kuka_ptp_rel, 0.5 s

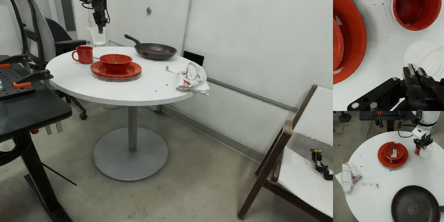R joints 2 31 15 -111 -6 146 25, 607 199 170, 3 10 -99, 11 99 11, 3. Camera 19 -754 353, 69 50 -53, 64 -76 11

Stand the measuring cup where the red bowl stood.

PTP_REL {A1 4.26, A2 9.60, A3 -0.96, A4 10.75, A5 -1.79, A6 -1.42, A7 1.91}
GRIP(0.0)
